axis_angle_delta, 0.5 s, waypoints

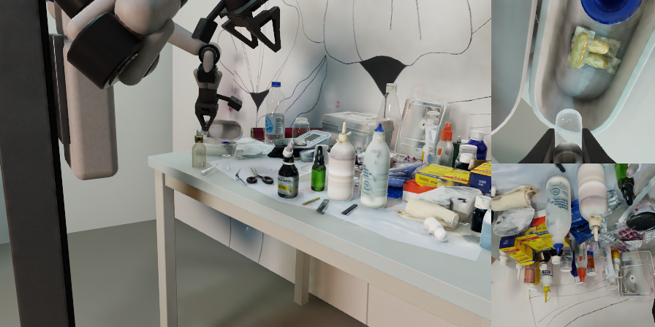R 281 -253 369, 57 1 -82, 2 100 3, 89. L 405 333 89, 4 24 -97, -49 -84 -23, 14. Camera -205 -1116 401, 45 85 -27, 89 -46 1

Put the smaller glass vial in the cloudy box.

left position: -0.2 1.5 -4.5; rotation: 0.11 0.15 0.98 0.5; gripper: 0.8
